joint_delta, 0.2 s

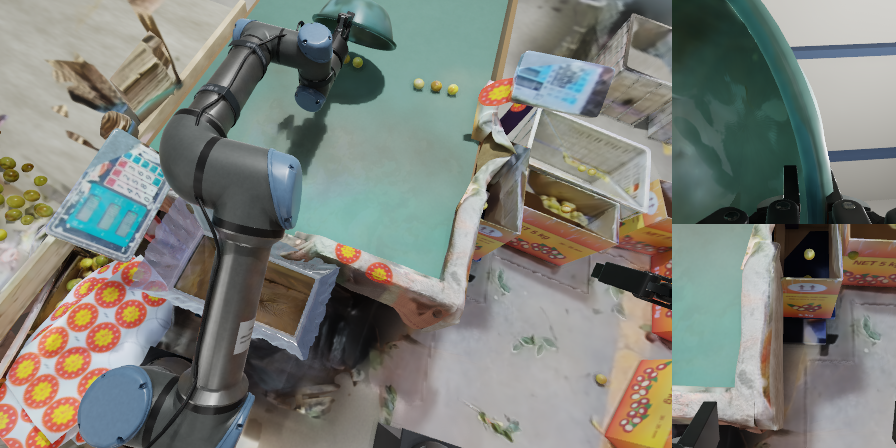R joints -73 -54 -111 -76 82 16, 377 -367 826, 49 1 -87, -3 -100 -2, 87. L joints -87 -150 -40 -167 -83 91, 1032 199 634, 100 -6 7, -7 -3 100, 12. Camera 146 36 1240, 40 3 -91, 28 -95 9

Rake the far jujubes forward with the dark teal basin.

L500504494506500500488
